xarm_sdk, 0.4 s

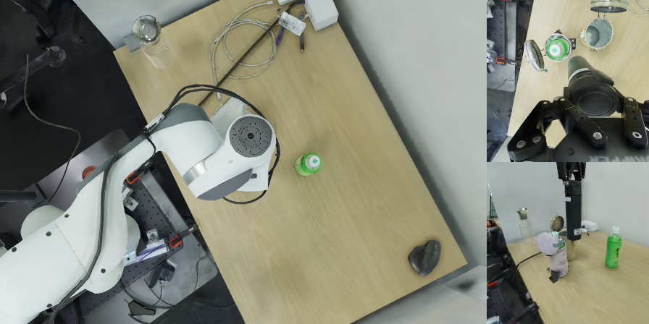R 463 -58 372, 0 1 -100, 98 19 0, 65. Camera 399 -127 1361, 4 6 -100, 81 -58 0
arm.set_servo_cartesian([462.6, -57.6, 372.0, 179.8, -0.6, 100.9])
arm.set_gripper_position(623)

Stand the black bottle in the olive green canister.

arm.set_servo_cartesian([495.9, -1.3, 376.6, 180.1, -0.1, 107.2])
arm.set_gripper_position(240)
